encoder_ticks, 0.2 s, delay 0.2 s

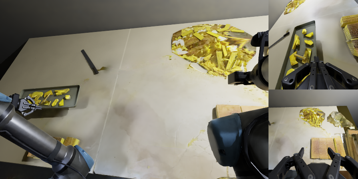R joints -74 -55 -111 -77 84 15, 377 -378 428, 49 2 -87, 0 -100 -2, 88. L joints -23 -118 -94 -83 62 162, 445 695 87, 27 -55 -79, -96 -9 -27, 4. Camera 0 -199 937, 54 28 -79, 16 -96 -23
1211,1424,786,1170,3006,2216,88,1784,709,978,1103,2749,3892,4

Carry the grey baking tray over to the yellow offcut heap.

1211,1424,786,1170,3006,2216,88,1704,860,713,1391,2662,3568,0
